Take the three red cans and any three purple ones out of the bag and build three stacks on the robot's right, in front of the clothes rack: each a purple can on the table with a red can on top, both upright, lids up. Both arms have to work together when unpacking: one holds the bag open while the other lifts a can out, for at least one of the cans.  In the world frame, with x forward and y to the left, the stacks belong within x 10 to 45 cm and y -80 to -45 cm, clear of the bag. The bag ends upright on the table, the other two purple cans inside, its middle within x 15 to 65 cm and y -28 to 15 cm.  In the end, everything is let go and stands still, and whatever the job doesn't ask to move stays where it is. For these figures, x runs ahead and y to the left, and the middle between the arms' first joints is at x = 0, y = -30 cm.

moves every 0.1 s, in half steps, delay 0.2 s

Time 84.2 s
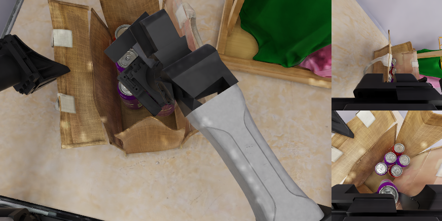C574 R495641303467586539568493573063 L446640313554554565564424511002

R454330487538500554490
R455304496548502562490
R460284505554502567490
R482298515554508562490
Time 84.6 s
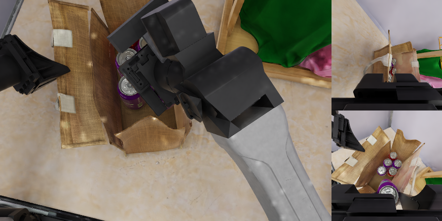C574 R497624299462579548573494568063 L446640313554554565564424511002

R502322524548512556490
R538362531538520542490
R569392534531526531490
R592422529522530521490
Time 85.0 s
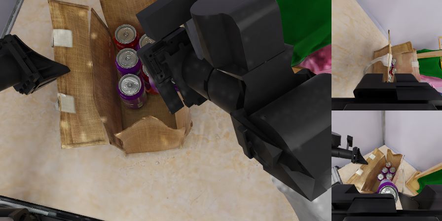C574 R504603297456565563581497559063 L446640313554554565564424511002

R606444520516532514490
R599472504509530510490
R586494491505528508490
R569518474501524509490
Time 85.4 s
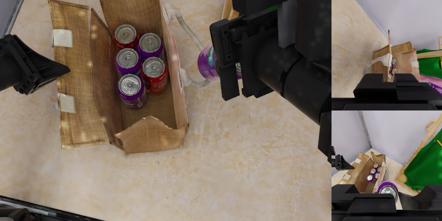C574 R527597299472563573593498538063 L446640313554554565564424511002

R559532466503524510490
R549544460505522510490
R543550463507522511490
R540550472510524512490
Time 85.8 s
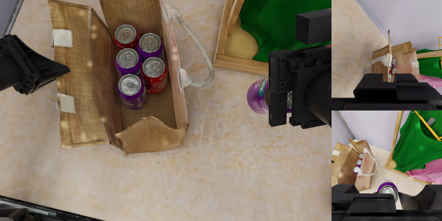C574 R547608287491574566598496518063 L446640313554554565564424511002

R542556479513524511490
R543562482511524510490
R545568482510524508490
R547572483508524507490
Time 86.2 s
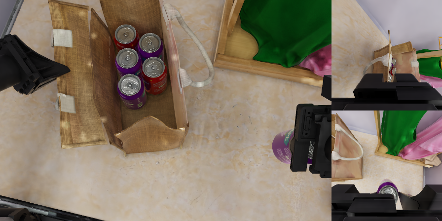C574 R560623270505582556600494500063 L446640313554554565564424511002

R549576484509524505490
R546576491509520505490
R543576499509518503490
R526572522516508504490
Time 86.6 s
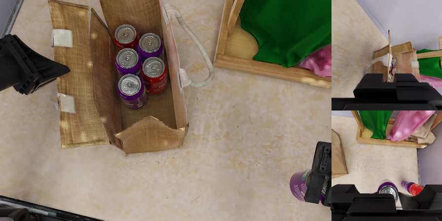C574 R571637256515588546598492484063 L446640313554554565564424511002

R513570541520498503490
R500568559525490503490
R494568570529486502490
R491552576531484503490
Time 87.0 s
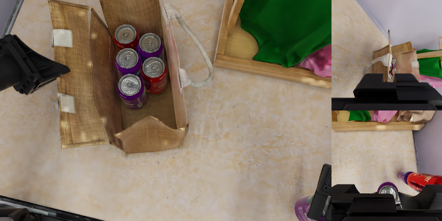C574 R579651245521591535595489470063 L446640313554554565564424511002

R491536578531484503490
R490510579531486503490
R488496579531484503490
R488492572528484504490
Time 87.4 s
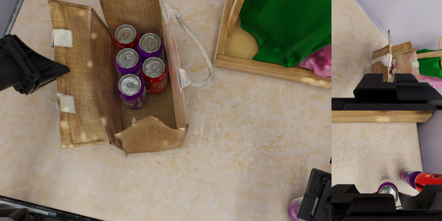C574 R580664245522591534595489469063 L446640313554554565564424511002

R487494565526484503490
R486494561524486504490
R485496558522486504490
R486494557521486506490
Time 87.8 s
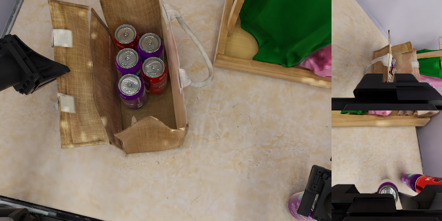C574 R580664247522590537595489469063 L446640313554554565564424511002

R488494551519488505490
R491494543516492504490
R494496534512494502490
R497498525508498501490
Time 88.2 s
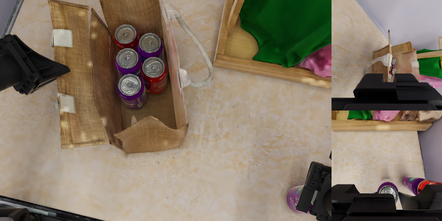C574 R579663250520589541596491472063 L446640313554554565564424511002

R500498517506500500490
R502498507
hold
hold
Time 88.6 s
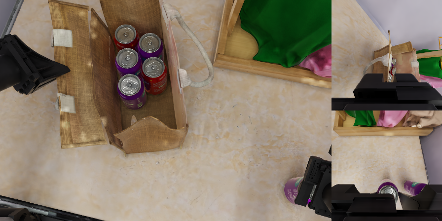C574 R579663254518587546596494474063 L446640313554554565564424511002

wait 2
R499512497
R496522494
R495526496
R498520499
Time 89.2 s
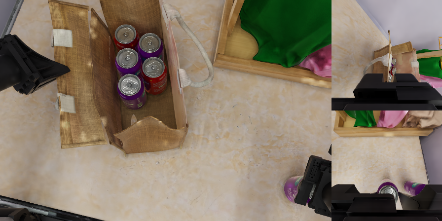C574 R579664254518586547596494474063 L446640313554554565564424511002

R500512500
R499512496
R498512493499502502514
R499512491497502501512
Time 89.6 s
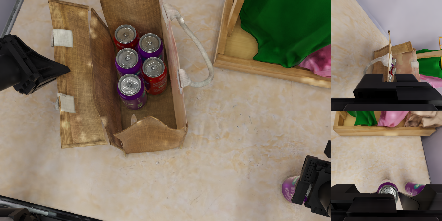C574 R578666255518586548597494475063 L446640313554554565564424511002

R499512491497502501511
R498510489
R499504491
R498500493
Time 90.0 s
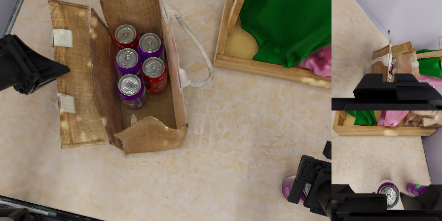C574 R578667255518586548597494475074 L446640313554554565564424511002

R498500493
R498500493
R498480493495500502500
R498462493490498505500
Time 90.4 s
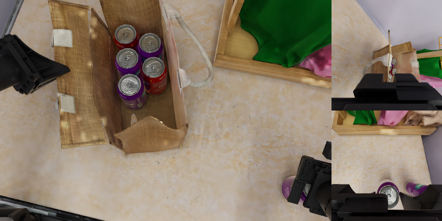C574 R578667254518586548596494474074 L446640313554554565564424511002

R497414497483494511500
R493374506479492516500
R469364527486482514500
R446378531493474512500
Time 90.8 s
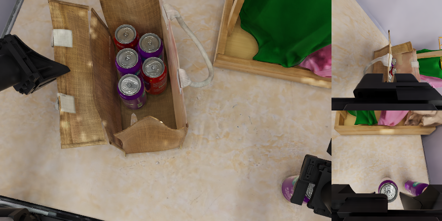C574 R578660255516588545597495475074 L446640313554554565564424511002

R415402541504464508500
R398414557512460507500
R394414574522462504500
R397408588529464502500
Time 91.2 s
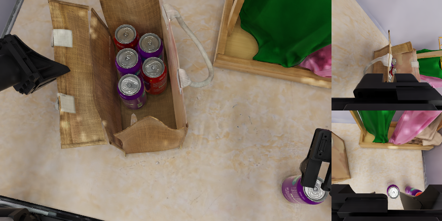C574 R570638264507586551599500488074 L446640313554554565564424511002

R396410592533470502500
R392412597540474502500
R383424593546482502492
R376434589548492503492
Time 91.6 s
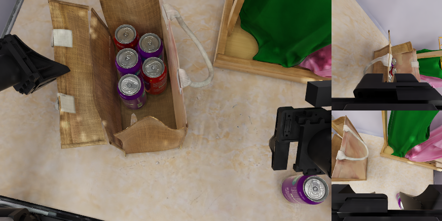C574 R554627274494579561600502508074 L446640313554554565564424511002

R365450578552502504486
R357458576555512507491
R364468569554520509486
R377488564548524509500
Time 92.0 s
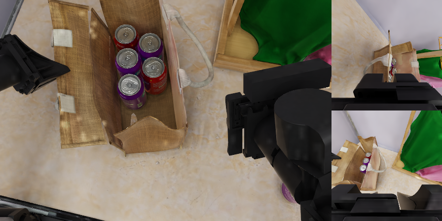C574 R532619283483566573597500523059 L446640313554554565564424511002

R419510560536526507493
R451522552528524506500
R482536544520520503500
R494548538514516503500
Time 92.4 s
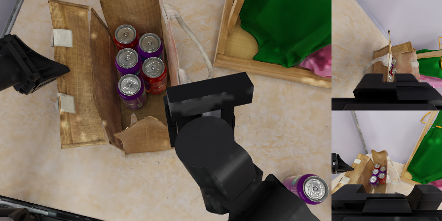C574 R507618288482546587598498521044 L446640313554554565564424511002

R497550533510512502500
R495542526508508503500
R496520524508506503500
R494508521506506502500
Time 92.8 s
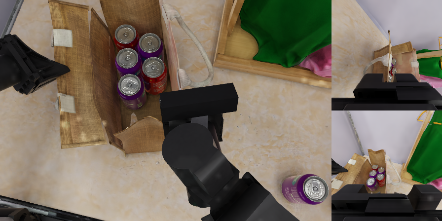C574 R507626291487542590599498515042 L446640313554554565564424511002

R498508516
R499510515
R499510515
R499512515
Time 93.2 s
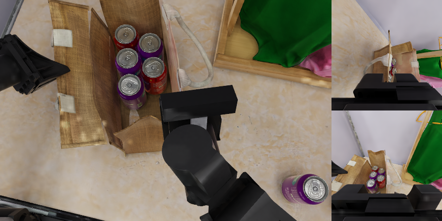C574 R506626292487539591599499515042 L446640313554554565564424511002

R500512513
R501506509
R499506502
R500506500
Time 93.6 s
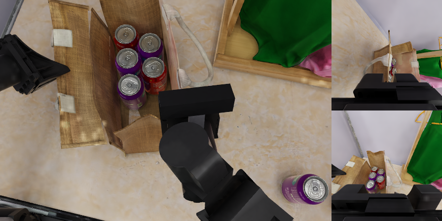C574 R506627293489538592599499513042 L446640313554554565564424511002

R499506497
R501506498
R499506497
R501506498
R501506498
R501506498
R499506497
R499506497
R510508502497498501485
R522510504498498506485
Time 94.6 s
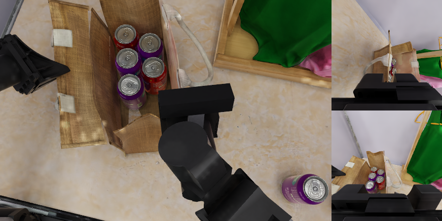C574 R506627294489538592599499512042 L446640313554554565564424511002

R524518504497498509483
R528524504497498514500
R517540495496496516492
R514554492496498518500
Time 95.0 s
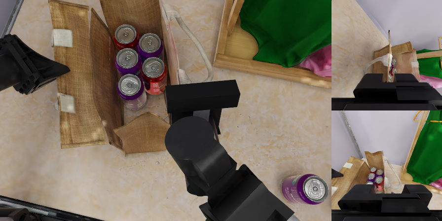C574 R507628295489538592599501511023 L446640313554554565564424511002

R506562489493496512500
R509574488489498507500
R513572483485496499485
R512572479483496494485
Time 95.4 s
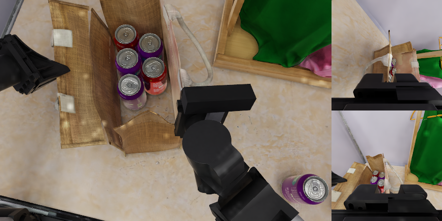C574 R507629297484531594598515512015 L446640313554554565564424511002

R522574476480498484495
R525574477481498482495
R525574477481498482500
R525574477481498482496
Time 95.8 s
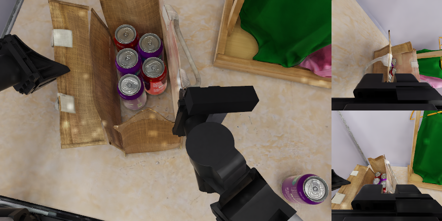C574 R506629298481529594597521513004 L446640313554554565564424511002

R525574477479498482496
R525574477479498482496
R525574477479498482496
R525574477479498482496
R525572477480498480496
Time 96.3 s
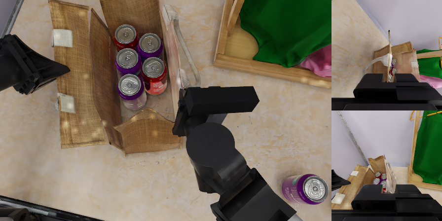C574 R506629298481528594597521513004 L446640313554554565564424511002

R525572477480498480496
R525572477480498480496
R525572477480498480496
R525572477480498480496
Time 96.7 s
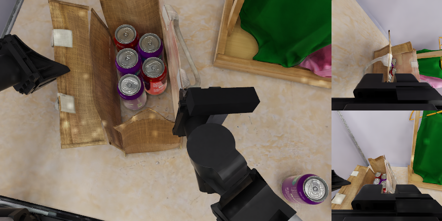C574 R506629298481528594597522513004 L446640313554554565564424511002

R525572477480498480496
R525572477478498479496
R525574477478498479496
R500500500500500500496
